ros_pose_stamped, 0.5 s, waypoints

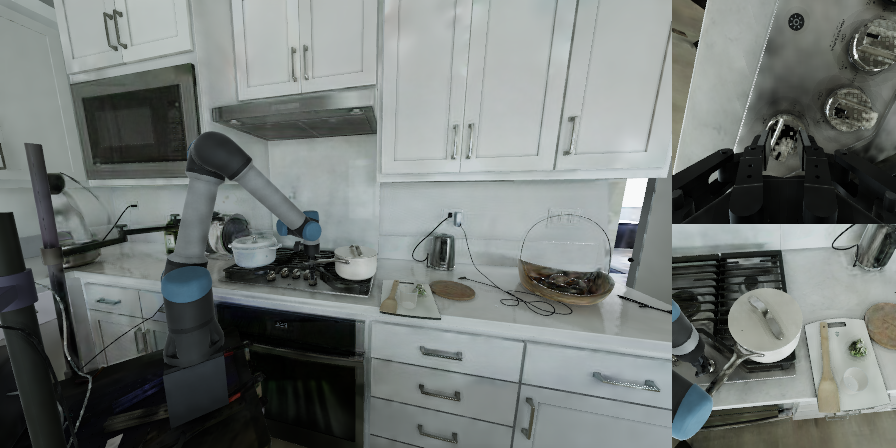R 470 209 54, 0 0 -100, 44 90 0, 26. Camera 64 -729 465, 49 86 -16, 87 -50 -1
pose: {position: {x: 0.4703, y: 0.2086, z: 0.0544}, orientation: {x: 0.223, y: 0.975, z: -0.002, w: 0.001}}
gripper: {position: 0.0260}

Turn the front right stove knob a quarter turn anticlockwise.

pose: {position: {x: 0.4699, y: 0.2088, z: 0.0562}, orientation: {x: 0.223, y: 0.975, z: -0.002, w: 0.001}}
gripper: {position: 0.0358}
